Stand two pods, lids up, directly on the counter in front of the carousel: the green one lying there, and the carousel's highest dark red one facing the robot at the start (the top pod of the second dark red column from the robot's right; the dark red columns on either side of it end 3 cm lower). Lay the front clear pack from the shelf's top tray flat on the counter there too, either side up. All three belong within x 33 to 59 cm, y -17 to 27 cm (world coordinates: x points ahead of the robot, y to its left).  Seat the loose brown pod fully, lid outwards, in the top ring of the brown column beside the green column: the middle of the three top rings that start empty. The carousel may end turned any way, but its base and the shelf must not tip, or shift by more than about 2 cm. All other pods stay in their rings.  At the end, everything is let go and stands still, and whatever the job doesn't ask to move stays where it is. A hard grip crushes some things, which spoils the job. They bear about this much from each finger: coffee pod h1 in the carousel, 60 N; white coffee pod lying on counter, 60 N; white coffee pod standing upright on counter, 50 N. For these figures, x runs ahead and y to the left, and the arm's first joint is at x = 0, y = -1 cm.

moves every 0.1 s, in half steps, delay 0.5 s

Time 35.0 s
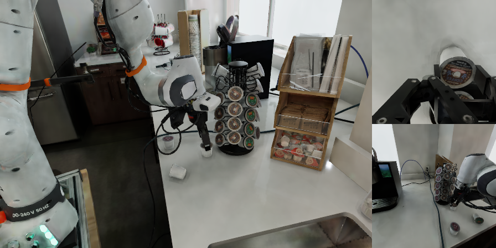C529 R511629432517598502490500599049e438483380

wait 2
R487472494
R476446490
R472400478500494500490
R466362465500486500490
R481344448502472498490
R501338433501458494490
R518348422501450492490
R523358419501446492490
R523374429506446489490
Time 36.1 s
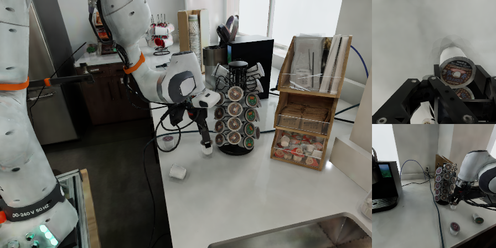C529 R511624432519598503489499599049e434481378

R520384438510446486490
R515400445515450481490
R512410451519452479490
R510422460524456476490
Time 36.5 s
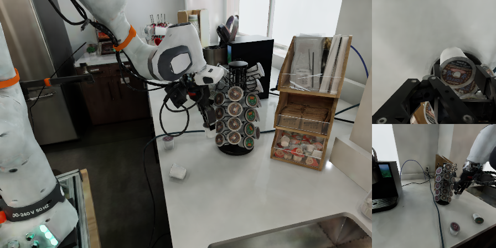C529 R516599424523597509467499595049e421472366

R507430468530460471490
R504440477533462468490
R503446481533466468490
R502450486535468468490
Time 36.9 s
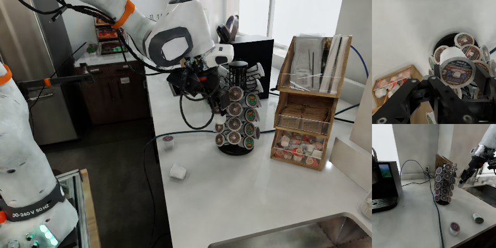C529 R522584417527594521448496585049e412469359

R502452488537470466490
R501454492539470465490
R497454494541470465490
R500452498543472465490
